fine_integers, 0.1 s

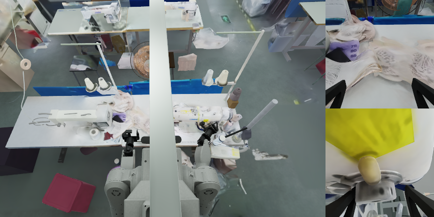R 485 -439 159, 78 -58 -21, -8 -44 89, 66. L 456 255 135, 94 2 -34, 1 -100 -2, 89. Camera -117 -10 1471, 51 0 -86, -2 -100 -1
48487,-43874,15901,18276,4825,9486,6614,45633,25507,13451,-25537,34,-17950,8946

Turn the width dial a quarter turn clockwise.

48310,-44126,15543,16806,5746,8434,6702,45631,25493,13447,-25541,19,-17952,8946
